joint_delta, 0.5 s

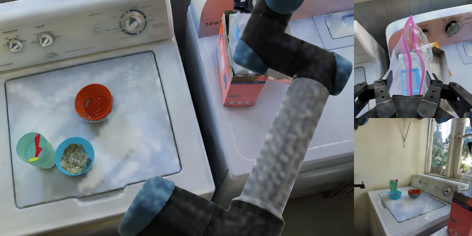R joints -218 -61 63 -118 -77 -22, 741 -332 369, 48 -8 -87, -21 -98 -3, 56. Camera 151 -12 1274, 35 -7 -94, -19 -98 0

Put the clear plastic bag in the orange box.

R500515603382500500461
